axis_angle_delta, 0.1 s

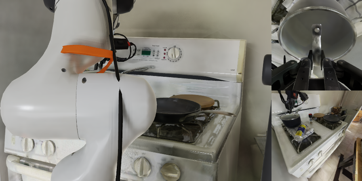R 802 250 168, 41 28 -87, -58 81 0, 16. Camera -481 -205 358, 95 22 -22, 22 -98 0

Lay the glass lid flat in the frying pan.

position: -0.1 0.0 0.2; rotation: 0.67 -0.67 0.33 0.4; gripper: 0.0
